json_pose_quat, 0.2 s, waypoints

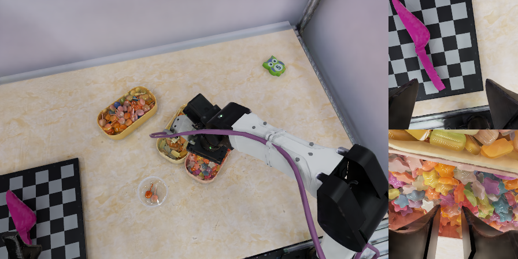R 334 -113 36, 10 16 -98, 82 -58 -1, 25. L 200 349 197, 62 -11 -78, -16 -99 1, 85. Camera 152 0 740, 36 -10 -93, -24 -97 1
{"right": {"position": [0.334, -0.113, 0.036], "rotation": [0.047, -0.884, -0.457, -0.081], "gripper": 0.025}, "left": {"position": [0.200, 0.349, 0.197], "rotation": [0.031, 0.941, -0.075, 0.329], "gripper": 0.085}}

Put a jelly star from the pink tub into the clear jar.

{"right": {"position": [0.333, -0.114, 0.034], "rotation": [0.047, -0.887, -0.453, -0.078], "gripper": 0.024}, "left": {"position": [0.200, 0.349, 0.196], "gripper": 0.086}}
